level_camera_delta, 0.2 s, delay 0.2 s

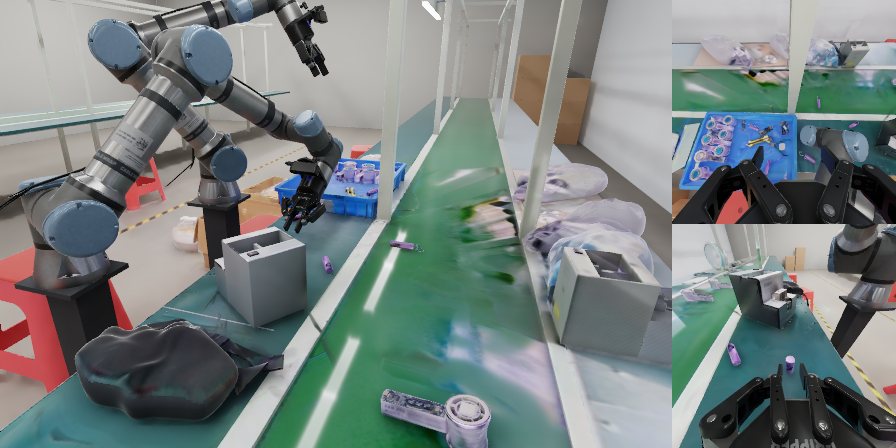R -115 417 1039, -34 56 -76, -91 0 41, 31. L -43 37 1360, 48 86 -14, -28 1 -96, 88. Camera 477, 0 36 93, 100 -1 0

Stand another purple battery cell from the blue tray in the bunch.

R500480500500500499501
